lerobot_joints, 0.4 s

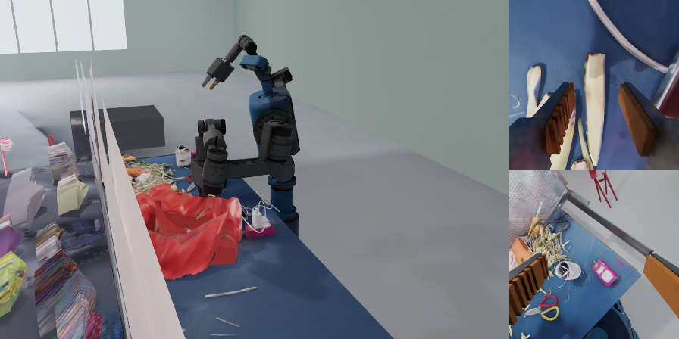R joints 75 5 -116 -76 -110 -113, 360 -497 358, 63 1 -77, -42 -83 -36, 68. L joints -20 54 -117 -99 92 71, 322 238 48, 0 0 -100, -46 89 0, 31. Base. Head 30 58. Camera 122 2013 822, 0 -94 -34, -100 0 0
{"right_j1.pos": 74.8, "right_j2.pos": 5.5, "right_j3.pos": -116.0, "right_j4.pos": -76.3, "right_j5.pos": -110.0, "right_j6.pos": -112.6, "right_grip.pos": 100, "left_j1.pos": -20.2, "left_j2.pos": 53.8, "left_j3.pos": -117.1, "left_j4.pos": -98.7, "left_j5.pos": 91.6, "left_j6.pos": 71.4, "left_grip.pos": 45, "forward.pos": 0.0, "left.pos": 0.0, "turn_left.pos": 0.0, "pan.pos": 30.1, "tilt.pos": 57.8}

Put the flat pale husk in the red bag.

{"right_j1.pos": 74.8, "right_j2.pos": 5.5, "right_j3.pos": -116.0, "right_j4.pos": -76.3, "right_j5.pos": -110.0, "right_j6.pos": -112.6, "right_grip.pos": 100, "left_j1.pos": -15.2, "left_j2.pos": 53.9, "left_j3.pos": -116.8, "left_j4.pos": -94.2, "left_j5.pos": 90.7, "left_j6.pos": 70.8, "left_grip.pos": 43, "forward.pos": 0.0, "left.pos": 0.0, "turn_left.pos": 0.0, "pan.pos": 30.1, "tilt.pos": 57.8}
